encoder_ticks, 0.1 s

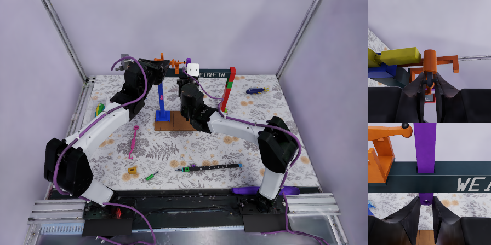R joints 49 104 76 28 51 1, 431 -7 289, 100 -3 1, -3 -100 -1, 18. L joints -27 85 73 8 -12 -80, 439 79 370, 96 -27 -7, 2 -20 98, 12. Camera -199 42 899, 57 -4 -82, -3 -100 2
2606,3229,2914,2363,2624,2055,18,1737,3017,2876,2135,1913,1138,12

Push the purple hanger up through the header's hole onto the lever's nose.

2610,3229,2913,2364,2625,2054,0,1734,3020,2881,2135,1913,1138,0
